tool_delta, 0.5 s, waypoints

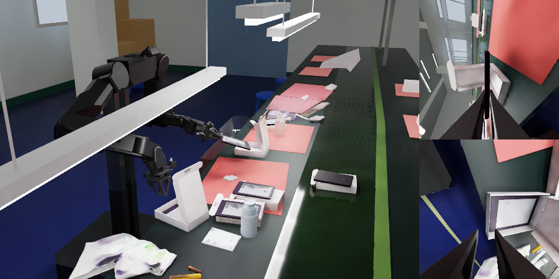R -186 747 1426, 22 96 -16, 78 -27 -57, 30. L 60 716 1992, 93 29 -24, -30 95 -3, 8. Camera 821, 0 34 94, 100 0 0

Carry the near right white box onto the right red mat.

R501513513523500502500 L499495500502500501492
